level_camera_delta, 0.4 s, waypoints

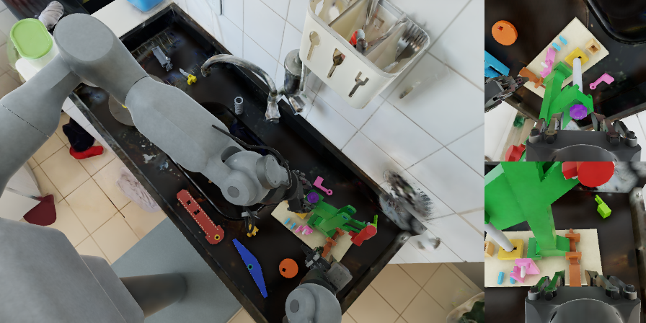R 237 857 38, 34 86 39, 75 1 -66, 33. L 176 725 166, 57 82 4, -8 1 100, 45. Camera 1080, 0 94 34, 100 0 0

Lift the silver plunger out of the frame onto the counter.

R500500500500500500501 L503505501500500500499
